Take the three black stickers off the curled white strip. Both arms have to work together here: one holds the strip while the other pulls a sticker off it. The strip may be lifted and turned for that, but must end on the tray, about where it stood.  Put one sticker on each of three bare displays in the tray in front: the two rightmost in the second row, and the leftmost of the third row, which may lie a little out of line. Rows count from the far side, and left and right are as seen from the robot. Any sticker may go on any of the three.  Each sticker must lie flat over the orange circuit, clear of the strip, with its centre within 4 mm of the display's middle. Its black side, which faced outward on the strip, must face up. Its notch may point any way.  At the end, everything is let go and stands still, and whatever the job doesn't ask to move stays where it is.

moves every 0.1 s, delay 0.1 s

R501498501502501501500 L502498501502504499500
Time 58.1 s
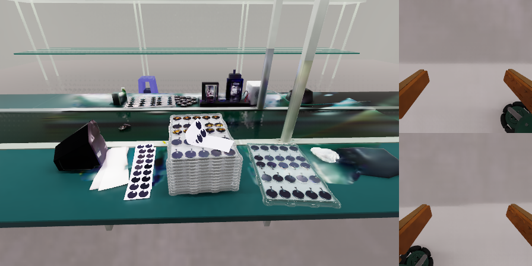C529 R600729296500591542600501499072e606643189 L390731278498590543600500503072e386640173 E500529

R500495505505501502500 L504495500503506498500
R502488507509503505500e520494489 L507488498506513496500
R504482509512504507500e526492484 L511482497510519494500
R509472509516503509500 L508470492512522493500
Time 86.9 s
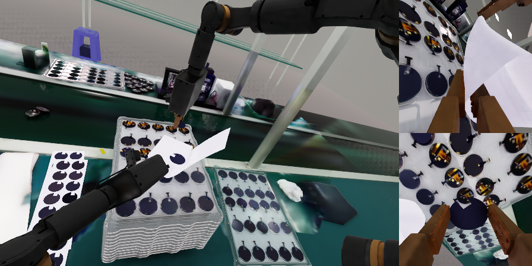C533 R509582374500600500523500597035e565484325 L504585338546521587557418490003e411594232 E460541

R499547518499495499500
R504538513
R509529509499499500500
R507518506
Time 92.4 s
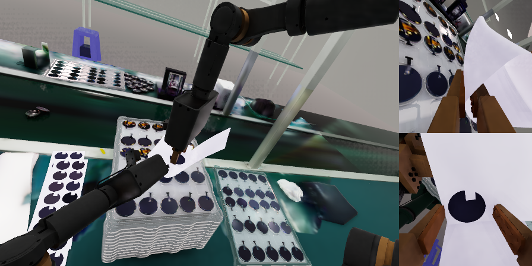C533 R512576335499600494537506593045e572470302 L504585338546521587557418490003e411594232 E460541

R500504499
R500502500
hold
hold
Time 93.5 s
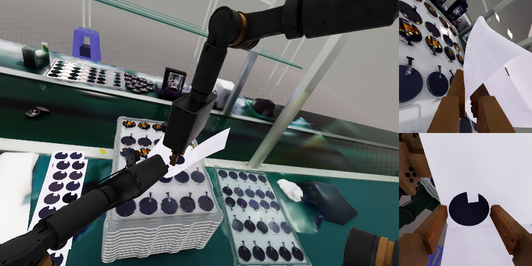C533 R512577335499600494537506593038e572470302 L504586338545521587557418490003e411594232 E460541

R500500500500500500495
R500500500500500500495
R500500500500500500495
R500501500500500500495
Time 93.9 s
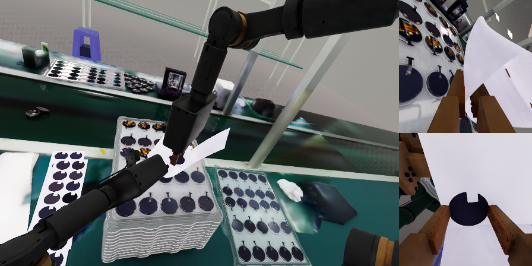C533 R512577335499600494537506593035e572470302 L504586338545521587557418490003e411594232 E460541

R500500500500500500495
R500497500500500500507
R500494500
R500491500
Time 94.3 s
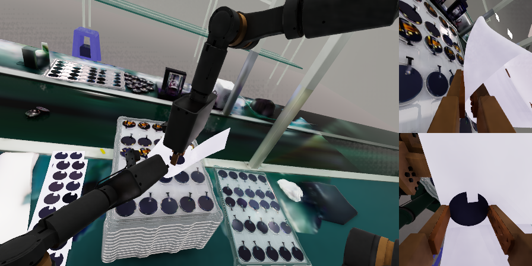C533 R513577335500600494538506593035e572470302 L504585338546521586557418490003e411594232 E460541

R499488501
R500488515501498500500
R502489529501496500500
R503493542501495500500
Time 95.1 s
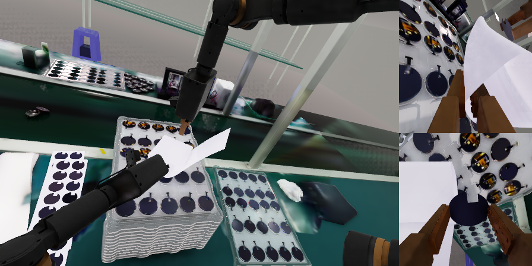C533 R514571362500600497524502597035e571476316 L504585338546521587557418490003e411594232 E460541

R510529540501496500500
R511537532
R512543526500498500500
R513541521
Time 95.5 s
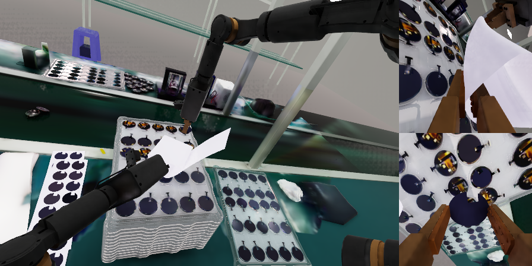C533 R518585377500600499519501598035e571483328 L504585338546521587557418490003e411594232 E460541

R512538518
R511531513
R511525508
R508517504
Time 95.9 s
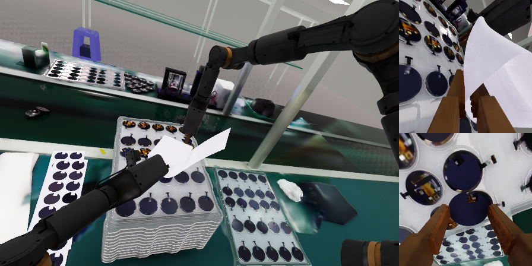C533 R522599383500600499518501598035e571489335 L504585338546521587557418490003e411594232 E460541

R505510502
R503505501
hold
hold
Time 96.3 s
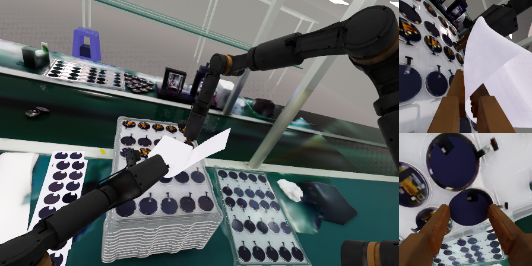C533 R524602384500600499519501598035e571490337 L504585338546521587557418490003e411594232 E460541

hold
R501501501
R501502502
R502503502
R503504502
R502503501
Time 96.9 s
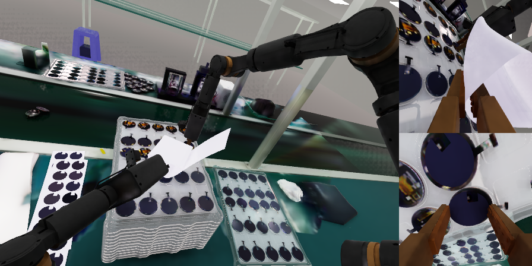C533 R524603385500600499519501598035e571491337 L504585338546521587557418490003e411594232 E460541

hold
hold
hold
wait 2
R500500500501499500514
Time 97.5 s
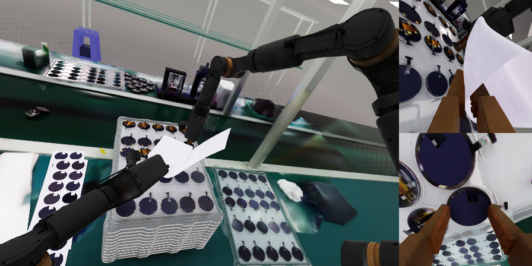C533 R525603385500600499519501598035e571491337 L504585338546521587557418490003e411594232 E460541

R500500500501499500510
hold
hold
hold
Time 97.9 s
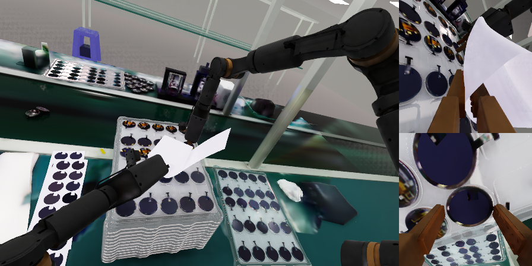C533 R525604385500600499518501598045e572491337 L504585338546521587557418490003e411594232 E460541

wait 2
R500493500 L499501501502499506498
R500487500 L498503502503499512498
R497473502 L497503503505499519498
R494461502 L494504504507499525498
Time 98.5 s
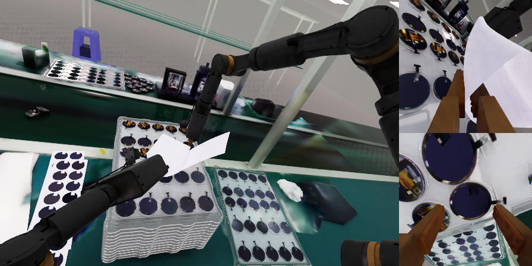C533 R526598385501600498518502598045e572489336 L501587340539524589570430489003e410589234 E460541

R492461503 L494504505508499526498
R492465503 L495504505508499526498
R494476502 L496505505507499526498
R496486502 L495504505508499526498
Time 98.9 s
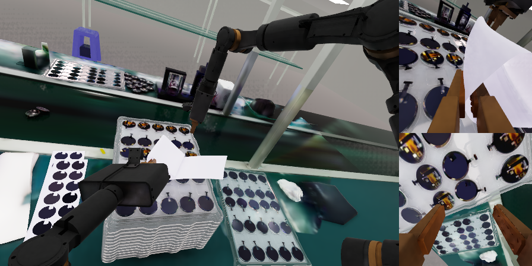C533 R523583386501600499518500598045e572486332 L499589342527528592592464484003e411577239 E460541

R498494501 L495504504508499526498
L495505505507499525498
L497508504505499517498
L499510502503499510498
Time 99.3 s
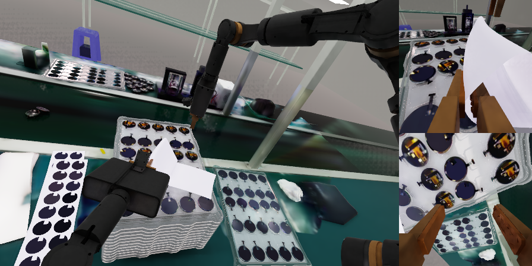C533 R523582386501600499518500598045e572485332 L496592344515526595599500484003e414569242 E460541

L500509500501500505498
L501506500
L500503500500500500517
L500501500500500500517
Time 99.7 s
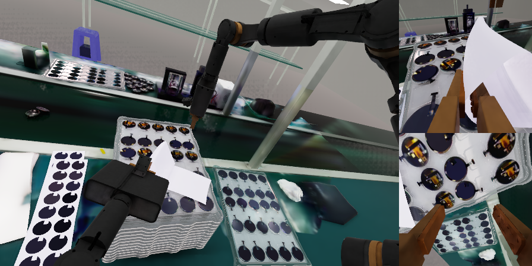C533 R523582386501600499518500598045e572485332 L496594344514526596599505484009e416569242 E460541

L500500500500500500511
hold
hold
hold
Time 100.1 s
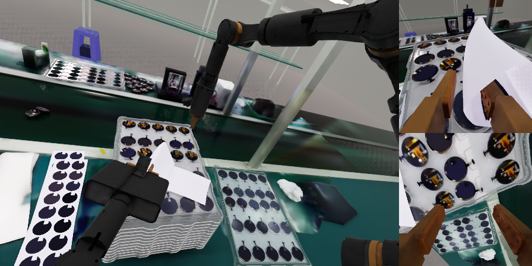C533 R523582386501600499518500598045e572485332 L496594344514526596599505484019e415569242 E460541

hold
L499500496
L499500492
L498499484
L496498477
L496494472
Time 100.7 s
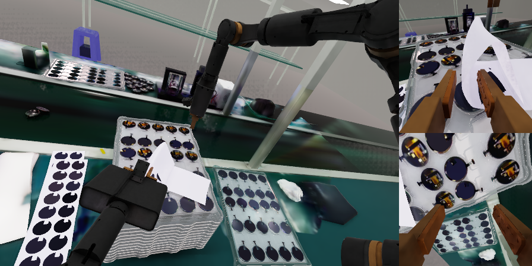C533 R523582386501600499518500598045e572485332 L496594337514526596599505484019e413569241 E460541

L495491469
L496489473
L497487477
L497491485500500500524
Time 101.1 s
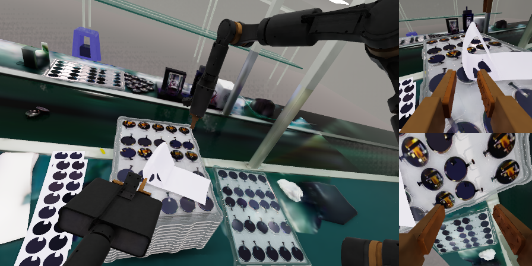C533 R523582386501600499518500598045e572485332 L494590325514526596599505484019e408569240 E460541

L499495491500500500524
L499497496500500500515
hold
hold
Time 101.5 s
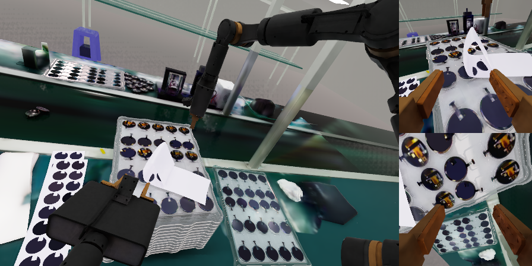C533 R523582386501600499518500598045e572485332 L494588323514526596599505484043e407568240 E460541

hold
hold
hold
hold
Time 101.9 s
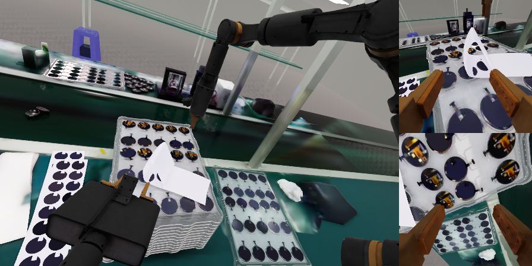C533 R523582386501600499518500598045e572485332 L494588323514526596599505484043e407568240 E460541

hold
hold
hold
hold
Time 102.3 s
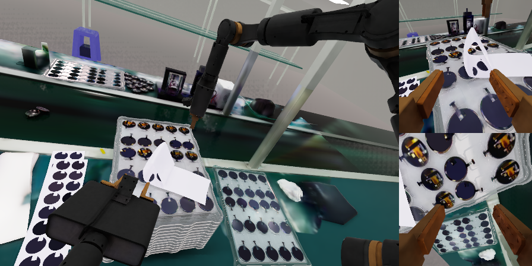C533 R523582386501600499518500598045e572485332 L494588323514526596599505484043e407568240 E460541

hold
hold
hold
hold
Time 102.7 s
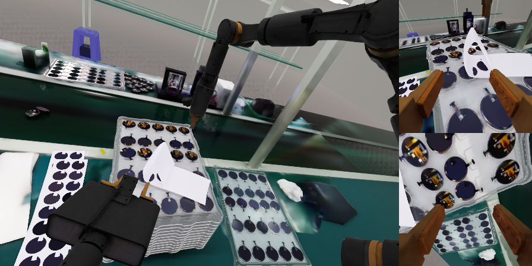C533 R523582386501600499518500598045e572485332 L494588323514526596599505484043e407568240 E460541

done
